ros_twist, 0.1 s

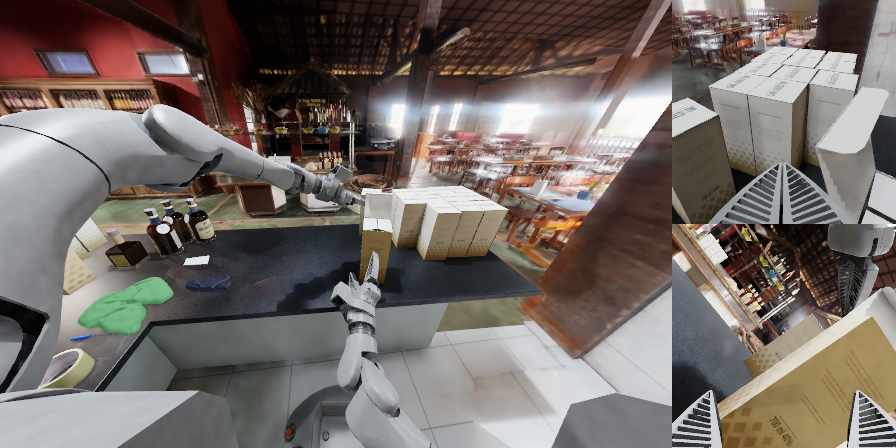R 403 -66 129, 99 -14 0, -8 -57 82, 118. L 609 -99 282, 38 -81 -44, -90 -43 0, 0. Base. Camera -113 25 599, 87 1 -50, 1 -100 -1

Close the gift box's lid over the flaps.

right_twist: {linear: {x: 0.009, y: 0.051, z: -0.050}, angular: {x: -0.65, y: 0.11, z: 0.00}}
right_gripper: {position: 0.120}
left_twist: {linear: {x: -0.131, y: 0.020, z: 0.016}, angular: {x: 0.07, y: 0.05, z: 0.16}}
left_gripper: {position: 0.000}
cmd_vel: {linear: {x: 0.000, y: 0.000}, angular: {z: 0.00}}
